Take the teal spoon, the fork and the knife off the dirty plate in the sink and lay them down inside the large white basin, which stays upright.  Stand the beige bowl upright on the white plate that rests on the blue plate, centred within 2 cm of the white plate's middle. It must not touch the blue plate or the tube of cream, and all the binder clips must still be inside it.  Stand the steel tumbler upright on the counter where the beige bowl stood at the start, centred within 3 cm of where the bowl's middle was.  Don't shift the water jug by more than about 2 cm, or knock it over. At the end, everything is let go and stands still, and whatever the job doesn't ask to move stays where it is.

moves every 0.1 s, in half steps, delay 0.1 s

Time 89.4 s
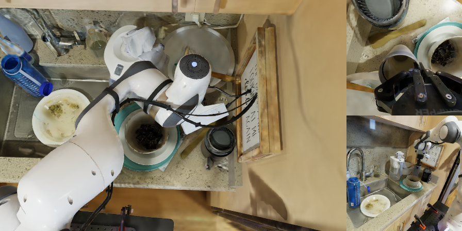C574 R512736319499600497410498457007e438633234

R508516518
R506512518
R506512516
R507510514
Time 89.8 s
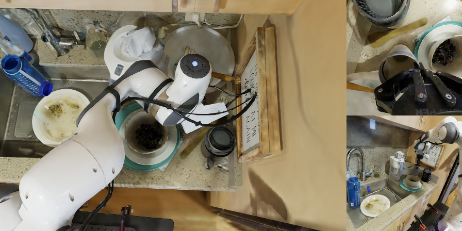C574 R512737320498600498410497456007e438634235

R507508509
R504506506
hold
hold
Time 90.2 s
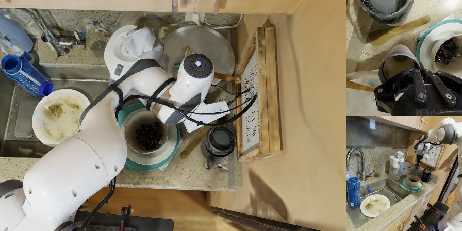C574 R513738322498600499410497456007e439635236

hold
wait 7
R499502497500500500538
R499502497500500500538
R499502497500500500536
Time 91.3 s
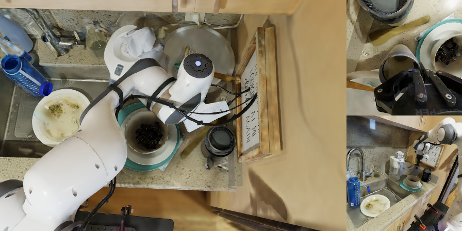C574 R513738322498600499410497456018e439635236

R499500497500500500527
R495464491500500500518
R491428485500500500508
R474396454
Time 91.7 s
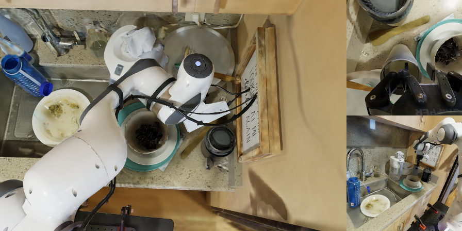C574 R513737322497600499410497456045e439634235

R457376421
R452394408
R450424412
R455456425
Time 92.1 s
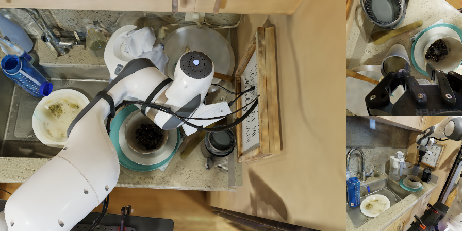C574 R509721315497600501411498454044e437628225

R463476437494504500500
R470484446494504500500
R478486454494504498500
R482484460494502498500
